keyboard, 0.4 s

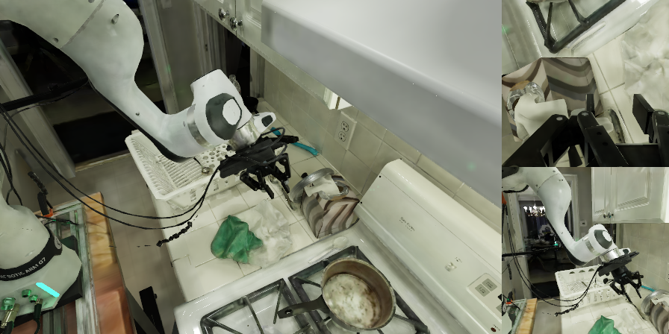R 74 562 492, 51 83 -23, -85 52 1, 39. Camera 712, 0 69 72, 100 0 0

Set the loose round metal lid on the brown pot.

> d6 f2 w46 k3 q3 l3
